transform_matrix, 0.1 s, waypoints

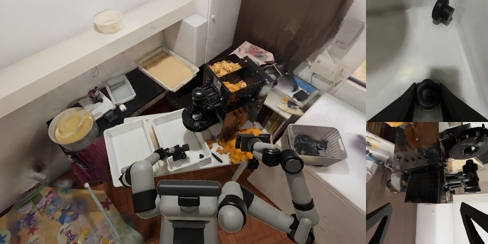R 279 -258 561, 77 -3 -63, 2 100 -2, 89. L 412 37 25, 11 -61 -78, -98 -18 0, 30. Camera -146 0 1324, 54 4 -84, 3 -100 -2
right matrix: -0.635 0.018 0.772 0.279 -0.008 1.000 -0.029 -0.258 -0.772 -0.025 -0.635 0.561; gripper: 0.089
left matrix: 0.136 -0.985 0.110 0.412 -0.770 -0.175 -0.614 0.037 0.623 -0.002 -0.782 0.025; gripper: 0.030

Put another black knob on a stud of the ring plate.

left matrix: 0.137 -0.984 0.110 0.413 -0.775 -0.176 -0.607 0.038 0.617 -0.002 -0.787 0.085; gripper: 0.023
